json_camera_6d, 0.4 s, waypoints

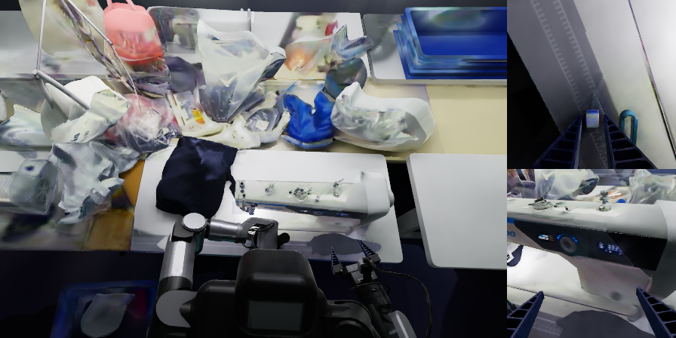R 340 280 1032, -23 -73 65, 97 -23 9, 103. L 15 335 1238, -17 33 93, 41 -83 37, 26. Camera 1283, -2 -41 -91
{"right": {"position": [0.340, 0.280, 1.032], "rotation": [-0.084, -0.648, -0.757, 0.969, -0.230, 0.089], "gripper": 0.103}, "left": {"position": [0.015, 0.335, 1.238], "rotation": [-0.896, -0.444, -0.009, 0.409, -0.834, 0.369], "gripper": 0.026}}

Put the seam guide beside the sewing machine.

{"right": {"position": [0.340, 0.280, 1.032], "rotation": [-0.084, -0.648, -0.757, 0.969, -0.230, 0.089], "gripper": 0.103}, "left": {"position": [0.012, 0.331, 1.220], "rotation": [-0.896, -0.444, -0.010, 0.409, -0.833, 0.372], "gripper": 0.028}}
